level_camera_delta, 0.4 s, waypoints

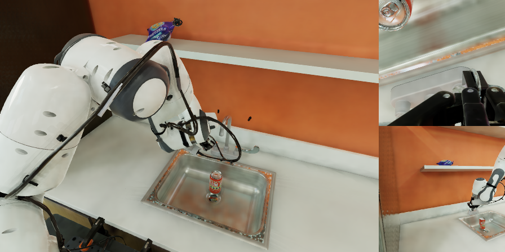R 75 648 771, 28 91 31, -73 -1 69, 6. Camera 731, 0 56 83, 100 0 0

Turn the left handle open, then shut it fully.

R482499527500543499494
